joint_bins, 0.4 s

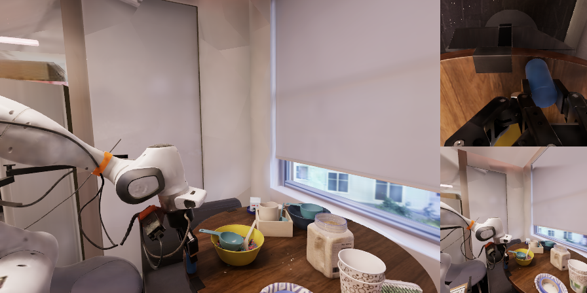R joints 2 -38 2 -161 0 135 1, 378 25 51, 22 1 -98, -6 100 0, 30. Camera 203 -564 437, 42 90 -10, 90 -43 -2

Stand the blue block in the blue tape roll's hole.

121 141 114 163 122 106 112 0
